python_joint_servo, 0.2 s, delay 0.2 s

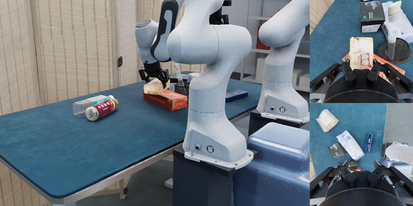R joints 0 -40 1 -154 -1 112 45, 322 -250 300, -3 -2 -100, -100 -2 3, 85. L joints -29 20 -4 -132 -66 164 54, 485 -45 77, 15 -41 -90, -94 -35 0, 65. Camera -563 1081 481, 65 -69 -30, -73 -69 0
right.servo_j([-0.003, -0.705, 0.019, -2.696, -0.010, 1.961, 0.778])
right.gripper.move(0.085)
left.servo_j([-0.506, 0.350, -0.062, -2.311, -1.146, 2.865, 0.950])
left.gripper.move(0.065)

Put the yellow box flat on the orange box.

left.servo_j([-0.506, 0.347, -0.064, -2.312, -1.148, 2.866, 0.951])
left.gripper.move(0.024)
